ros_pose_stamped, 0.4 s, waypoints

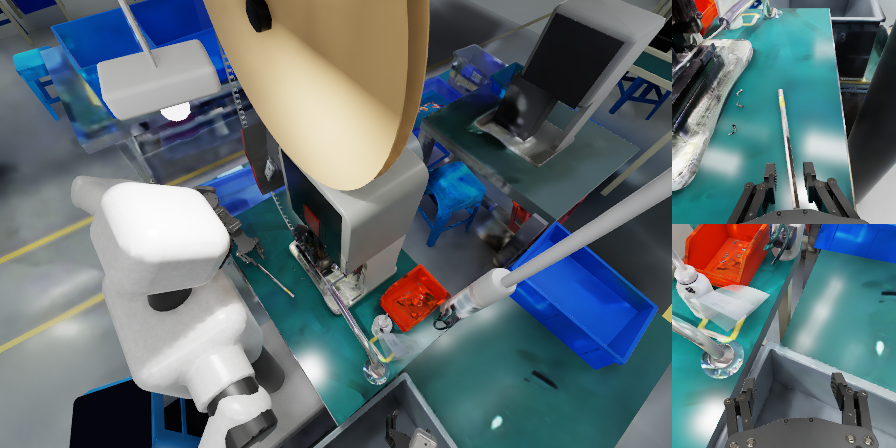R 257 -434 152, 75 31 -59, 39 -92 1, 72. L 188 218 53, 13 -90 -41, -99 -14 -1, 26. Camera 109 -334 1049, 32 43 -84, 80 -60 0
right_pose: {position: {x: 0.2565, y: -0.4339, z: 0.1523}, orientation: {x: -0.872, y: -0.181, z: -0.446, w: 0.084}}
right_gripper: {position: 0.0724}
left_pose: {position: {x: 0.1881, y: 0.2180, z: 0.0531}, orientation: {x: 0.634, y: -0.551, z: 0.412, w: 0.353}}
left_gripper: {position: 0.0258}

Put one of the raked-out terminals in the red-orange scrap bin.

left_pose: {position: {x: 0.1849, y: 0.2178, z: 0.0609}, orientation: {x: 0.633, y: -0.553, z: 0.410, w: 0.354}}
left_gripper: {position: 0.0256}
